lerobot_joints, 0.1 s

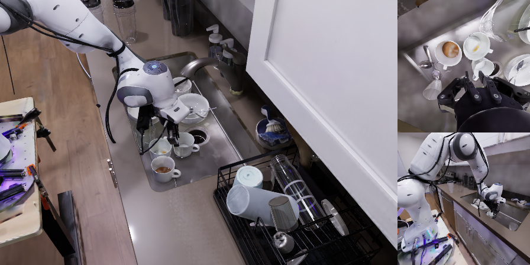R joints -15 40 0 -111 7 160 2, 630 -160 -62, 15 1 -99, 36 93 6, 36. Camera 404 -938 805, 26 65 -72, 93 -38 0
{"j1.pos": -14.6, "j2.pos": 40.2, "j3.pos": 0.1, "j4.pos": -110.7, "j5.pos": 7.0, "j6.pos": 159.7, "j7.pos": 1.7, "grip.pos": 41}

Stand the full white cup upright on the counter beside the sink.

{"j1.pos": -15.8, "j2.pos": 42.3, "j3.pos": 1.6, "j4.pos": -108.1, "j5.pos": 8.3, "j6.pos": 159.5, "j7.pos": 0.3, "grip.pos": 41}
